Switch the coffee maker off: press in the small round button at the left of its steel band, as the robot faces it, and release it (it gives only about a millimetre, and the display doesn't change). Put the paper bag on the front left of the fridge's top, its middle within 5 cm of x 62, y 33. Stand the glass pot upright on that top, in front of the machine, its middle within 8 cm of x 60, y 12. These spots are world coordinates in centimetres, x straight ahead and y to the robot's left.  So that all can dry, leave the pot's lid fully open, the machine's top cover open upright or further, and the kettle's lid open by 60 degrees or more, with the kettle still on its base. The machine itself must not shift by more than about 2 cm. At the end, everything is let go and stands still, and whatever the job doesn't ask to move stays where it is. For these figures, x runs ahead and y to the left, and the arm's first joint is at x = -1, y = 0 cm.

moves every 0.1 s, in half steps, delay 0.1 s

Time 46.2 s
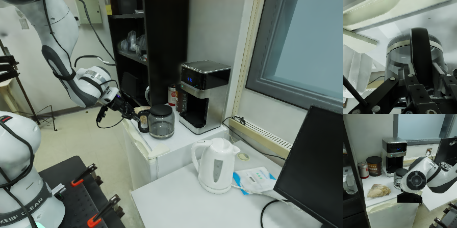C530 R457617441570571511484501599028e405481359

R496550498499502506490
R500500500500500500490
hold
hold
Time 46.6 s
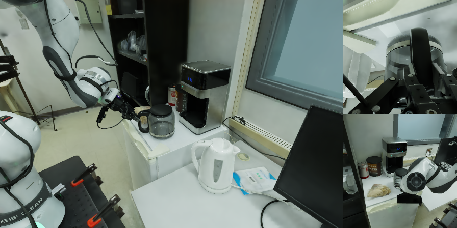C530 R457617442571570512484500599028e405482360

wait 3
R498502498500500500539
R498502498500500500539
R498502498500500500539
R496506498500500502530
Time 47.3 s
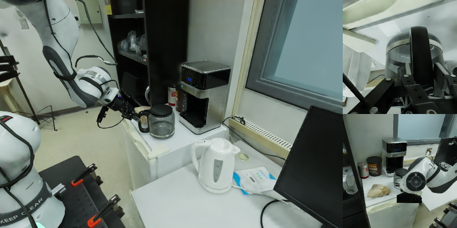C530 R458616442571569512484500599041e405481360

R496508496498500502521
R496510496498500502513
R496510496
R496510496
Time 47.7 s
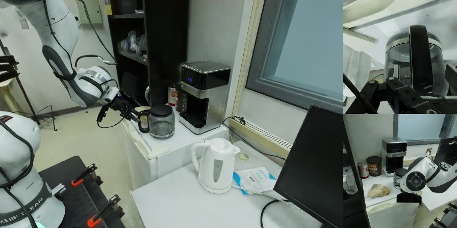C530 R458616442571569512484500599066e405481359

R496510496
R496508498
R496508500
R498506500
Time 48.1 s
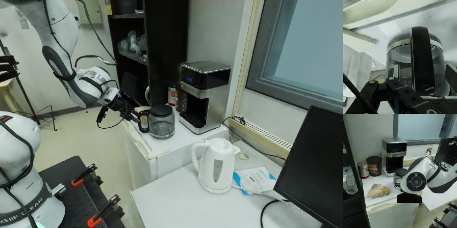C530 R458616441571570511484500599066e405481359

R498504502
hold
R484484500
R468468497
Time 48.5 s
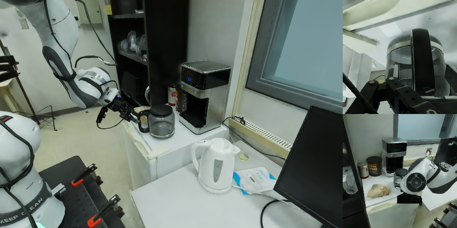C530 R457617441571570511484501599066e404481359

R465448492503500508500
R469428485506500515500
R495422475513502528500
R515424469518502538500
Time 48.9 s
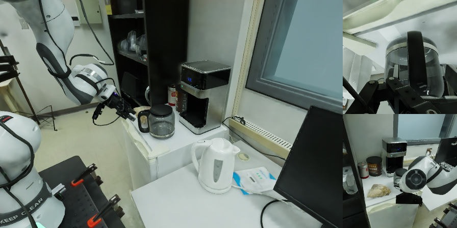C530 R452613442567573511485499599066e404480355

R534430463519502546500
R542434460521502548500
R540438464521502548500
R534440467523502549500
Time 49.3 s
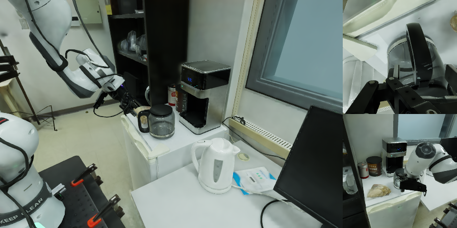C530 R457604439549586516489488599066e405475343

R535448472521504548500
R541454476521504548500
R554468482517508548485
R564478489515510548485
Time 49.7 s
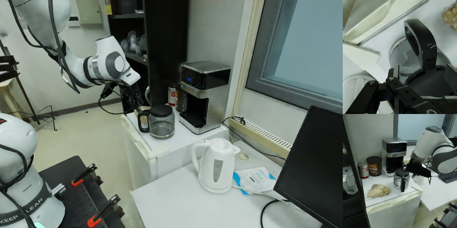C530 R464598436526594523497477597065e406474335

R573486494511512547476
R580490500509512547485
R588494509507512547477
R593498514505512547484
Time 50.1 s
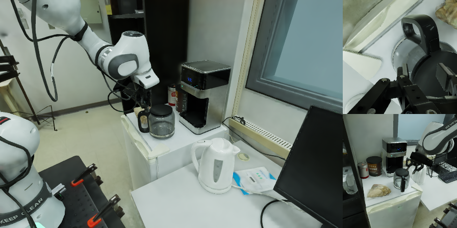C530 R473595432503596529511471595041e409474336

R599500514503512547481
R599502512501512544489
R583504511500508534490
R573506510499508528488
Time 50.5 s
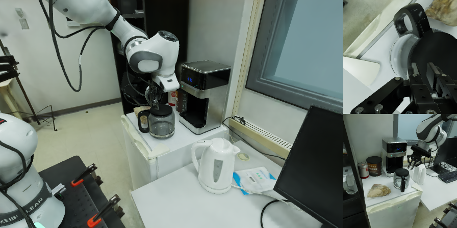C530 R484594433482592534524471593018e414478345

R561506510499508524489
R553504508499506524492
R550502503500506520500
R544500501498506516500
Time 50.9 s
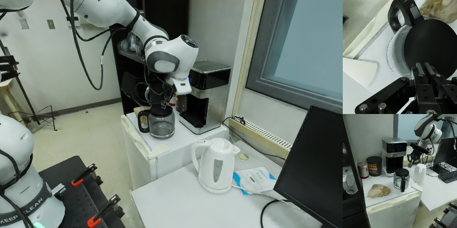C530 R491595434471589535531474591006e420482353

R540498500499504514494
R536498500499504514494
R534496500499504514495
R536498498499504514500
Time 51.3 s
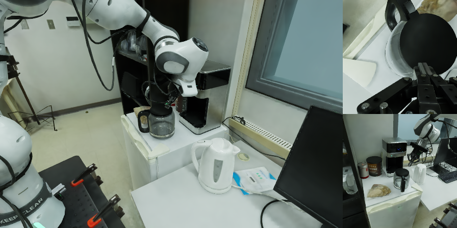C530 R494595434467587536534475591000e424485357

R532498497499504512500
R526498499499504508500
R520498498497502506500
R514498497
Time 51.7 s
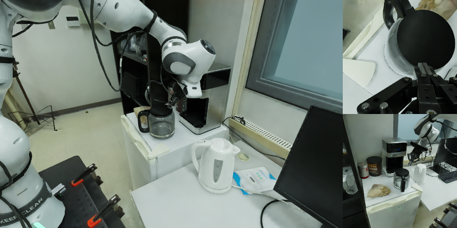C530 R498596434462585537536477590000e427487359

R512496497
R512496497
R513496495
R508498497
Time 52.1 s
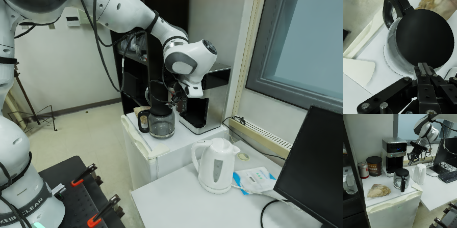C530 R498595434461585537536477590000e428488360

R504500498
hold
hold
hold
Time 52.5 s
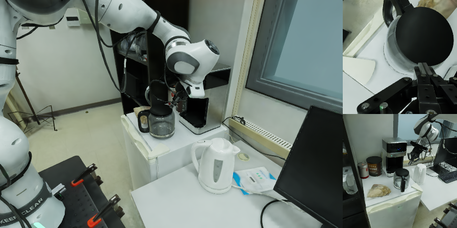C530 R500595434461585537537478590000e429489360

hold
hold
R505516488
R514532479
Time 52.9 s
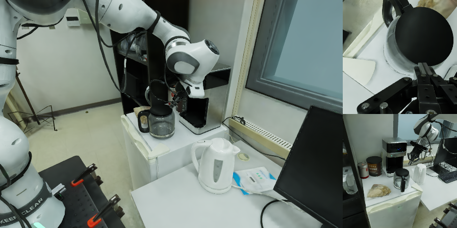C530 R499595434461585537537478590000e429489360

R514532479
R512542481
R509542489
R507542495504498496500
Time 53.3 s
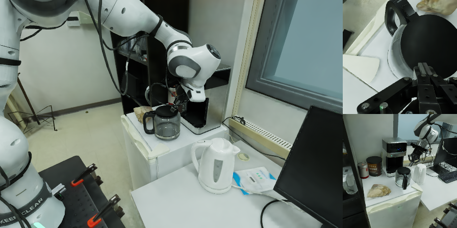C530 R501599432461585535539480590000e430490361

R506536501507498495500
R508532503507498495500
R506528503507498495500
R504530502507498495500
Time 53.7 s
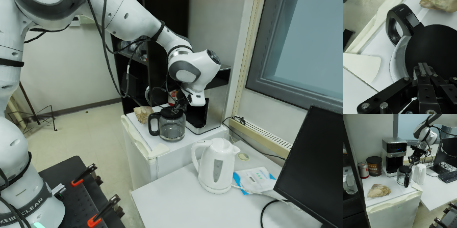C530 R501603431460585535538481590000e431492363

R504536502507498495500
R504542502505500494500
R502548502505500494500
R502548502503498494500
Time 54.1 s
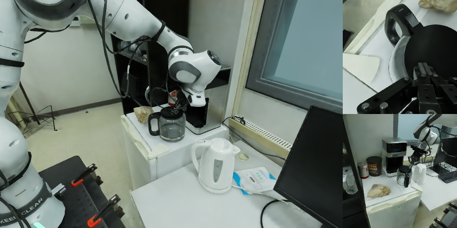C530 R501603432460584536539480590000e432492363

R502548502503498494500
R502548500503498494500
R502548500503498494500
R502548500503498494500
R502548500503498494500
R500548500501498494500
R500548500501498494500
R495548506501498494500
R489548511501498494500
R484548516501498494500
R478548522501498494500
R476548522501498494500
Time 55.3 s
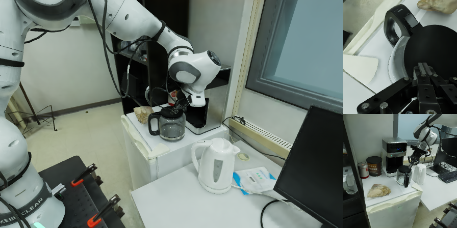C530 R501603432460584537539479590000e432492362

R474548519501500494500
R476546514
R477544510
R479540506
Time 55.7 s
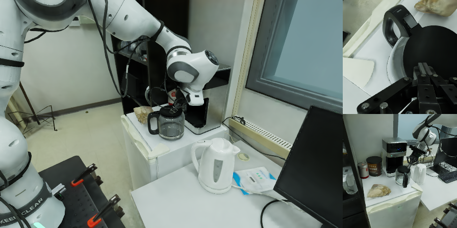C530 R499603435460584537538478590000e431492363

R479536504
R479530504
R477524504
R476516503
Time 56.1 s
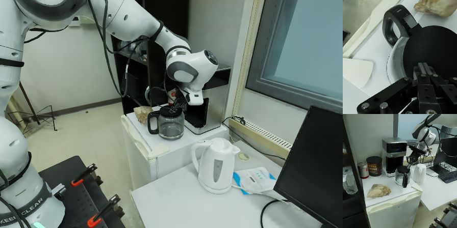C530 R499603436460584537538478590000e431492363

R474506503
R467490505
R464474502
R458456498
